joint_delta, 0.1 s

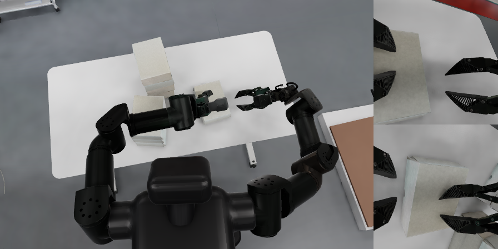R joints -32 -50 34 -61 1 -36 64, 487 -281 69, 20 66 -72, 89 18 41, 34. L joints -69 8 -90 -89 43 58 10, 506 -162 82, 51 -41 -75, -86 -18 -49, 34. Camera 4 -26 1320, 30 -1 -95, -7 -100 -1

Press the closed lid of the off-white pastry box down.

R495509502511511495493501 L497521503469511515503500
